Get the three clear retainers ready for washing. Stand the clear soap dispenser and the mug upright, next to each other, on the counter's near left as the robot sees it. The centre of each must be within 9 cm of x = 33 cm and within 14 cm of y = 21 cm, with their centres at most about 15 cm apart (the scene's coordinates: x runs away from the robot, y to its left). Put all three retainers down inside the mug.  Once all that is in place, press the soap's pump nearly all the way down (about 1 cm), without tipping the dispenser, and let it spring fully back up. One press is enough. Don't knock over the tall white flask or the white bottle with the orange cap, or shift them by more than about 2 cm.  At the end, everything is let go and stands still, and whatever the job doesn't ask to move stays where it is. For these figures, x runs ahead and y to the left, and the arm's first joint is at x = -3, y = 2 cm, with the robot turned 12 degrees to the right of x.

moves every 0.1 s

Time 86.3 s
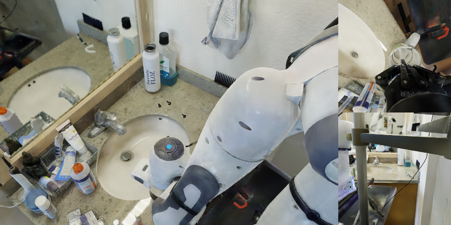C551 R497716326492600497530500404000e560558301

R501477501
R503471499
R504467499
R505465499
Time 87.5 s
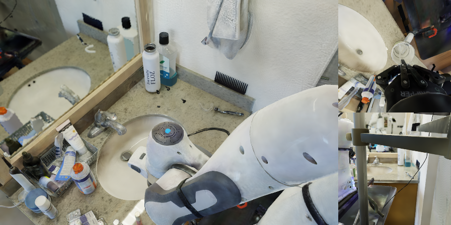C551 R496702326492600497530500405000e574557286

R507496498
R506497499
R504498499
R502499500
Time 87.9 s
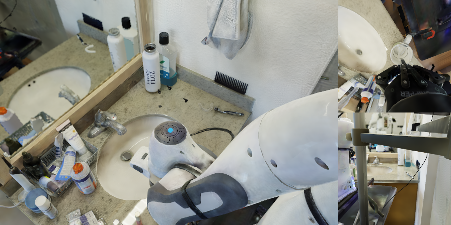C551 R498701326492600497531500405000e577558284

hold
hold
hold
hold
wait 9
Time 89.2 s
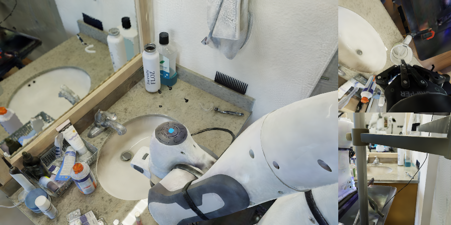C551 R498701326492600498531500405000e577558284

hold
hold
R498500501
R498499501
R497507502500505501514
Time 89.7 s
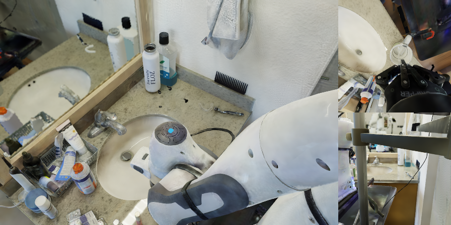C551 R498701326492600497531500405002e576558285

R496515503500509501513
R496521503500510500518
R497524501500510500509
R497524499500507500506
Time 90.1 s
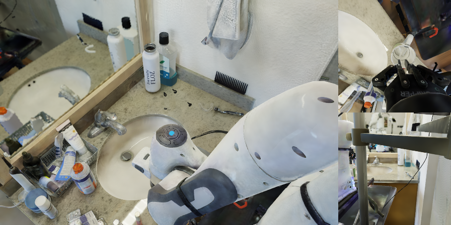C551 R498706327491600497524500403021e571557289

R496522498500505500500
R496520498501503500500
R496517498
R497514498
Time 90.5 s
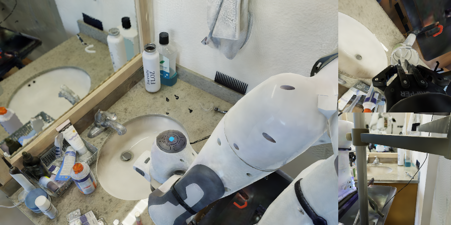C551 R497712327491600497521499402020e565557296

R496511498
R496510498
R495508498
R495507497
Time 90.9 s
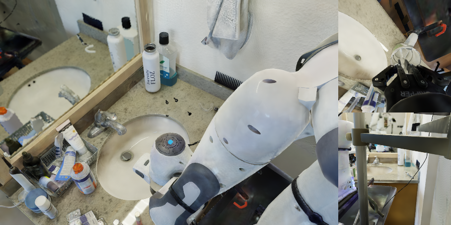C551 R497714327491600497521499402020e562558300

R495506497501501500494
R495506497501501500494
R496504497501501500495
R496503497
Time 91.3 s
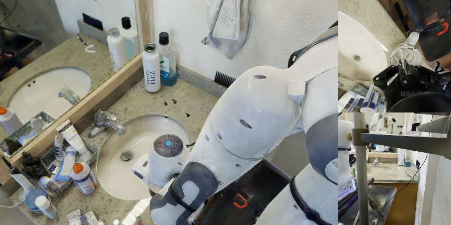C551 R496716327492600497521499402014e560558302

R497501497
R497500498
R498500498
R498500498
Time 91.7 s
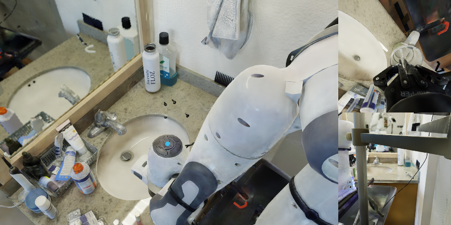C551 R496716327492600497521499402014e559559303

R499500498
hold
hold
R502500500
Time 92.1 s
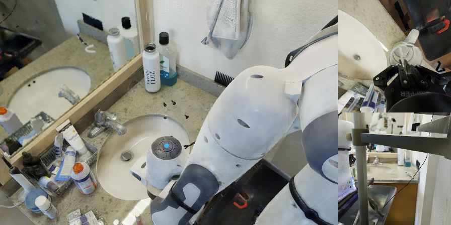C551 R495716326491600498520500402014e559559303

R503500500
R503500500
R502500500
hold
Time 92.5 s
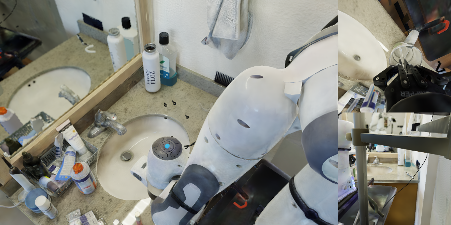C551 R496716326491600498520500402014e559559303

hold
hold
R500499500500500500486
R500499500500500500486
R500499500500500500489
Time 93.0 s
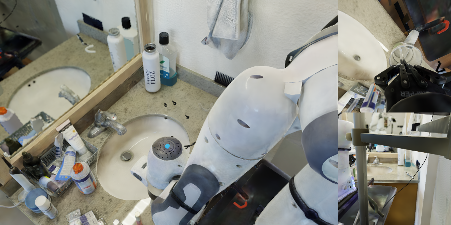C551 R496716326491600498520500402006e559559303

R500499500500500500495
R500499500500500500495
R500499500500500500495
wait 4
R500492500
R500485500
R501479499
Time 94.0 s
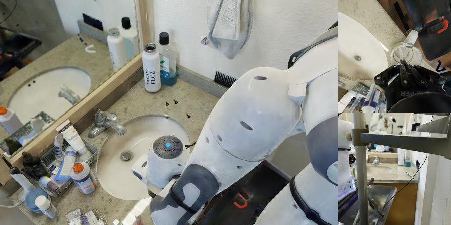C551 R496715327491600498519500402006e561558301

R500475499
R500473499
R501472500
R501472500
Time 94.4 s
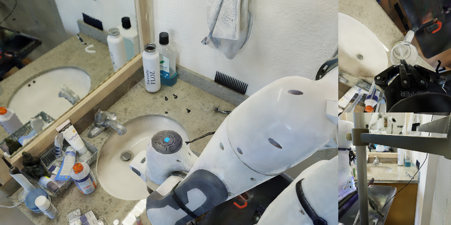C551 R495708327491600499519500402006e567557292

R501473499
R501480499
R501487498
R501494498
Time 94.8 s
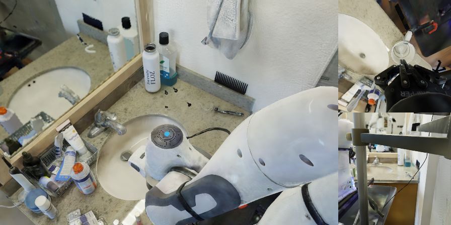C551 R495703327491600500519502402006e573557286

R502498498
R502500498
R502500497
R501500498
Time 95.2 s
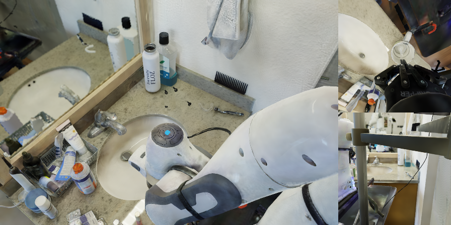C551 R496702327491600499519501402006e574557286

hold
hold
hold
hold
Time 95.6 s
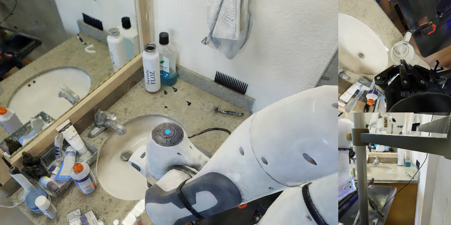C551 R496703326492600498520500402006e573557286

hold
R499506500
R499513500
R499520500
R499526500
R499523500
R498523500
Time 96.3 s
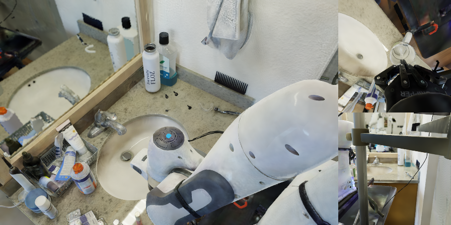C551 R496707326491600497520499402006e570557290

R497522501
R497520502
R498517503
R498516503
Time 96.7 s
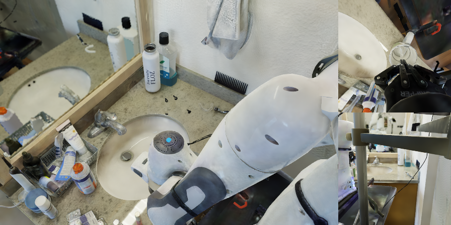C551 R497711326492600497520499402006e566557295

R497515502
R496516502
R496516501
R496514500
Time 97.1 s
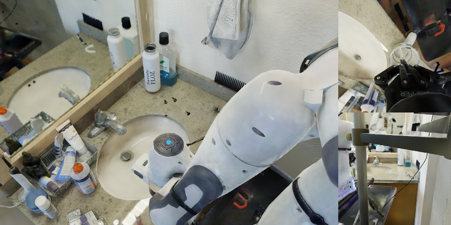C551 R497714327492600498522499402006e563558298

R496511499
R495508499
R495506500501501501514
R494505500501501501509
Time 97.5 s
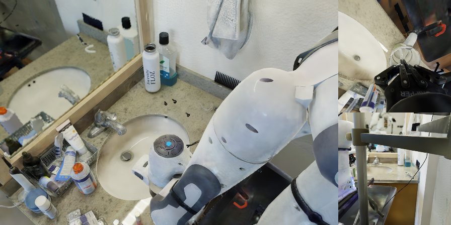C551 R497715327492600498522499402010e561558300

R495504500501502501508
R496504499
R497503499
R498502500
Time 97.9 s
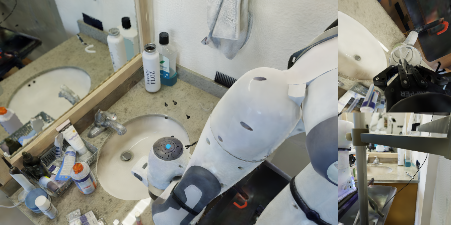C551 R496716326491600498520500402014e560558302

hold
hold
hold
hold
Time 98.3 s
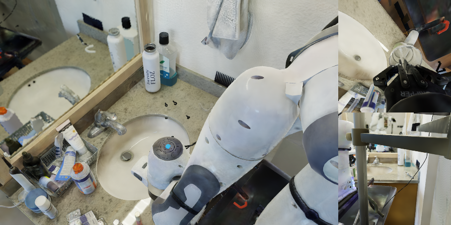C551 R496716326491600498520500402014e560558302

hold
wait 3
R501486500
R501473500
R501459500
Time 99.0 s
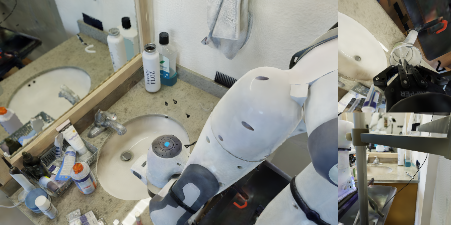C551 R495714327492600497518499402014e562558299

R501449499
R505449508502498499500
R509453516502499497500
R514469527501500495500
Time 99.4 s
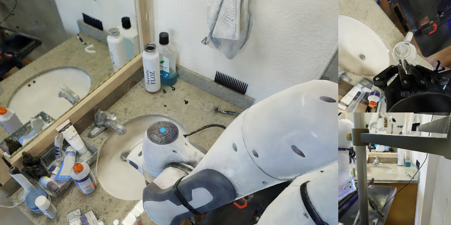C551 R496702329494600499518500402014e572557287

R517483537501500492500
R519495543500501490500
R517501545499502489500
R514504543498503489500
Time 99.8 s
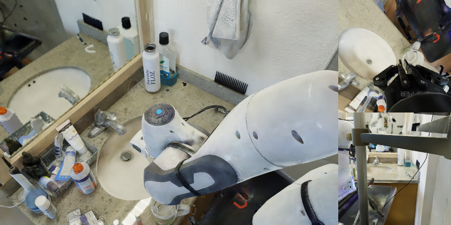C551 R502699343504600503518502402014e571557287

R512506541498503489500
R510506540498503489505
R510507540497503489505
R509507540497503489505
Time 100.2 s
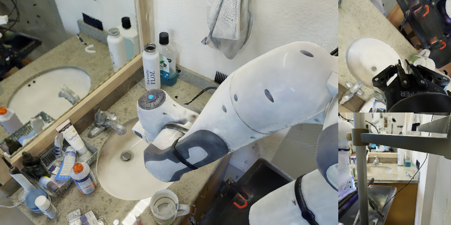C551 R507700356515599503515501401019e566557297

R509507541497503489500
R509507541498504489500
R510508542498504489500
R510508542498504489500
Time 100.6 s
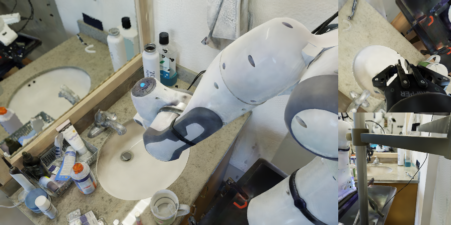C551 R511701369526596504512501401020e563559310

R510508542498504489500
R511509543498504489500
R511509543498504488500
R511509543498503488505
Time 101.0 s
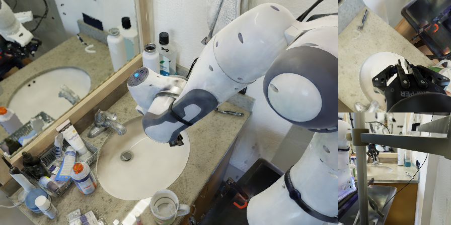C551 R515702382537593504509500400021e561562323

R511509543498503488505
R511510543498503489505
R511510543498504488500
R511510543499504488500
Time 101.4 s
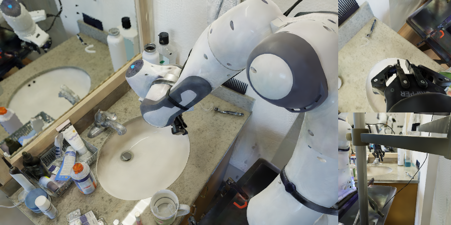C551 R520703396547588503506500400026e559567334

R510510542499503488500
R509510542499503488500
R509510541499503487500
R510510542499503487500
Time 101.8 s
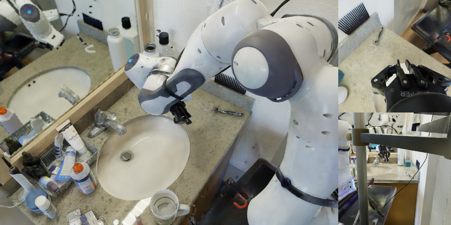C551 R524705409556583502503500400026e556574344

R510511542499503487500
R511513541499503487505
R512515541499503487505
R512518539499503488500
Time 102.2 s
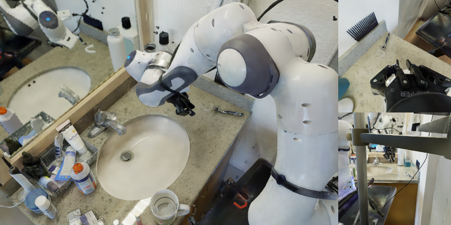C551 R529707422565576501500502400032e552583353

R513521539498502490500
R514524537498501493500
R515525535497500495500
R510518524496499496500
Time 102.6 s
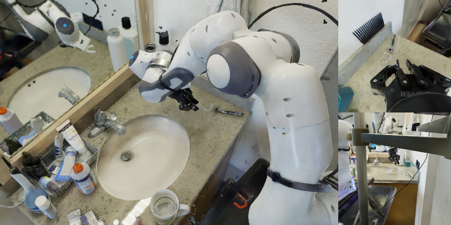C551 R534714434569572500497503400032e549592360

R509517520496498497500
R508515516496498498500
R508515515496498498500
R507514512496498498500
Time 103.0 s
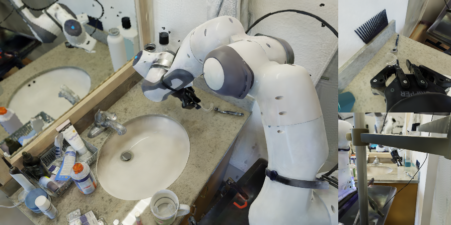C551 R537717439570572500497503400032e549597363

R506513511496497499500
R505512509496497499500
R505511507497497499500
R504511506497498499500
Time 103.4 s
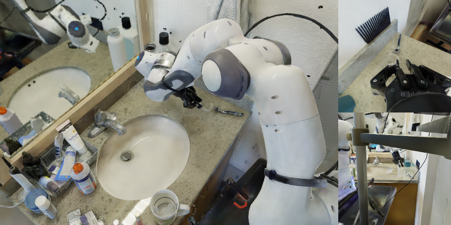C551 R539720442570571500497503400032e549600365

R504511506497498500500
R504511506496497500500
R504511506496497500500
R502509504496497500500
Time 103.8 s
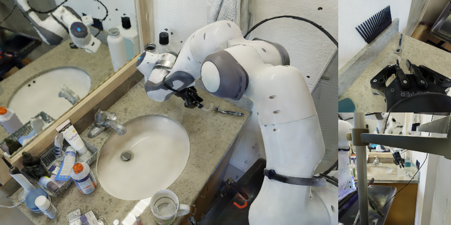C551 R540721444571571499496503400032e549602366

R501508503497497500500
R500506501497497500500
R499505500497497500500
R499505500497497500500
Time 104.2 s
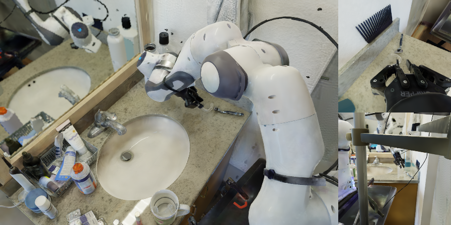C551 R540722444571571499497502400032e549603366

R499505500497497500500
R500504500497498500500
R500503499
R499501499
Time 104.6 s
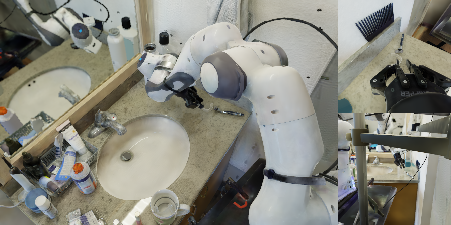C551 R541723445571571499499500400032e548603366

R498500499
R498500498
R498500498
R499500497
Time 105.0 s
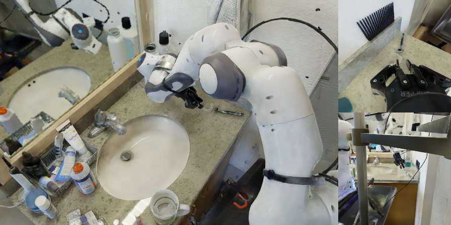C551 R540723445571570500500500400032e548604366

R500500498
hold
hold
hold
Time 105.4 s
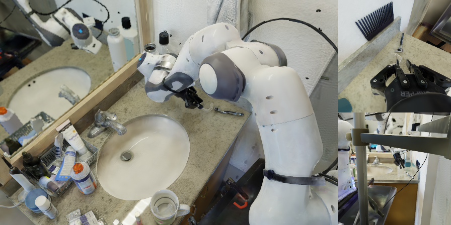C551 R540723444571571499499500400032e548604366

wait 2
R507504499500502500500
R515508499500504500500
R520513499500506500500
R522517500500506501500
R516515500501505501500
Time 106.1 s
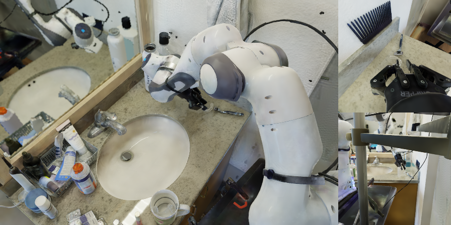C551 R546726444571570495495499400032e549605367

R510515501501504501500
R505514501502503501500
R501515501502502501500
R500515501502502501500
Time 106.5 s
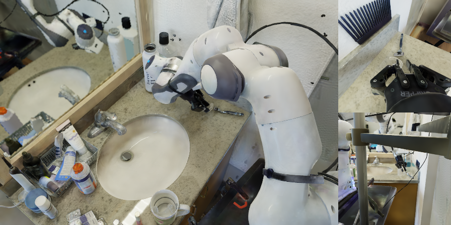C551 R548729444571570494494498400032e549607368

R500513501502502501500
R500512501503502501500
R499512501503502501500
R500512501503502501500
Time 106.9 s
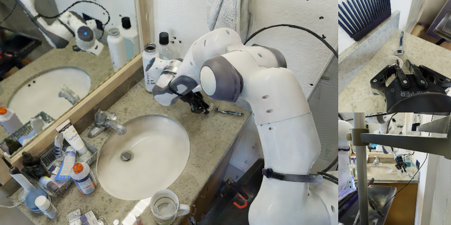C551 R548732444571570494494497400032e549608369

R500509502503502501500
R500507502503502500500
R500504502503502500500
R500502501503502500500
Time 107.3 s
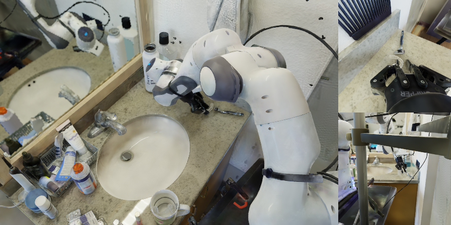C551 R548733444571571494493498400032e549609369

R500502501502502500469
R500502501502502500469
R500502500502502500472
R500502500502502500481
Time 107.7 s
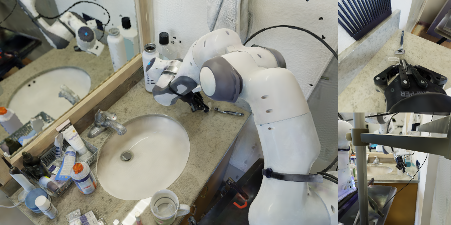C551 R548733444570571494493498400009e549609369

R500502499502502500490
R500502499502502500491
R500502499501501500491
R500502499501500500491
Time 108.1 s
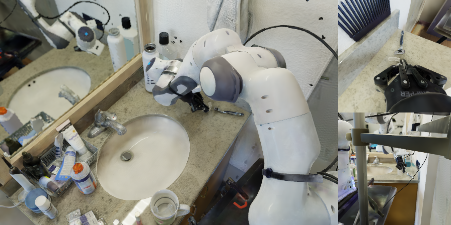C551 R548733444570571494492499400009e549609369

R500502499
R500502499
R500502499
R500502499
R500502499
R500502499
R500502499
R500502499
R500502499
R500502499
R500502499
R500502499
R500491499
R500479499
R498467495
R496455491
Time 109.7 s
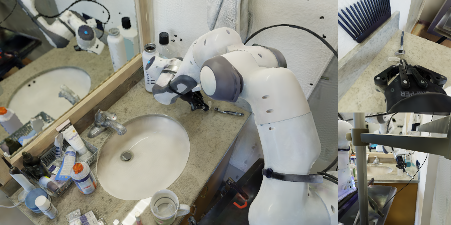C551 R547730445570571495491501400009e549607368

R493453477498497502492
R491455463496495504492
R491463451494492507492
R493469446493489509492
